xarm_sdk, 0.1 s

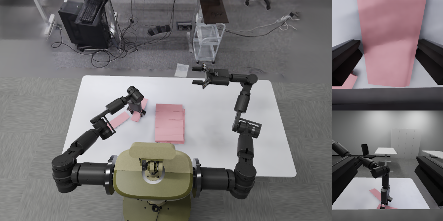R 541 -178 506, 0 100 4, 100 0 4, 76. L 531 181 4, -1 0 -100, -27 -96 0, 69. Camera -142 -41 1379, 46 0 -89, 4 -100 2
right.set_servo_cartesian([541.4, -177.8, 505.7, 40.4, -86.8, -130.2])
right.set_gripper_position(838)
left.set_servo_cartesian([530.8, 181.0, 4.0, 179.9, 0.4, -15.8])
left.set_gripper_position(755)

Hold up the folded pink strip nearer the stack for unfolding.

right.set_servo_cartesian([541.4, -177.9, 505.7, 39.8, -86.8, -129.7])
right.set_gripper_position(848)
left.set_servo_cartesian([530.9, 181.3, 4.1, 179.9, 0.3, -15.9])
left.set_gripper_position(710)
